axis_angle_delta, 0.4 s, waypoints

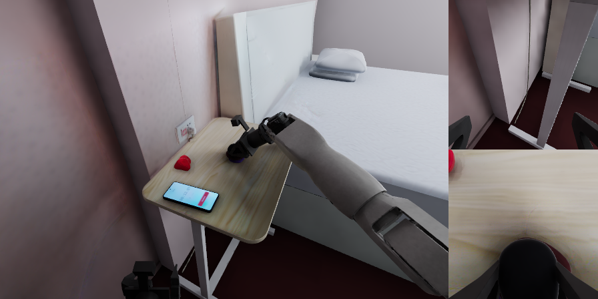R 828 18 37, 35 64 -68, 88 -47 0, 43. L 453 236 -95, 94 -1 -33, -1 -100 0, 89. Base. Camera 153 58 520, 81 0 -58, 0 -100 0

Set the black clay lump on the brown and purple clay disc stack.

right position: 0.0 -0.1 0.0; gripper: 7.0
